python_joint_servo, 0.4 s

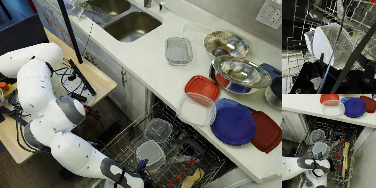R joints -22 81 19 -75 37 122 112, 105 -578 -306, 81 14 -57, -50 -35 -79, 87. Camera -112 -733 812, 42 38 -82, 67 -74 0
arm.servo_j([-0.390, 1.411, 0.334, -1.310, 0.645, 2.137, 1.953])
arm.gripper.move(0.087)

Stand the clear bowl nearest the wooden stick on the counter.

arm.servo_j([-0.369, 1.439, 0.321, -1.254, 0.637, 2.113, 1.989])
arm.gripper.move(0.088)
